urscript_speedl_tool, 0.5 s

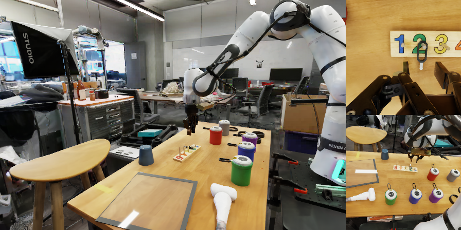R 100 322 939, 0 100 1, -58 1 -81, 37. Camera 426, 0 23 97, 100 1 0

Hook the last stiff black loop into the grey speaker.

speedl(in_tool([-0.003, 0.018, 0.011, 0.00, 0.00, 0.00]), a=5)
rq_move(142)
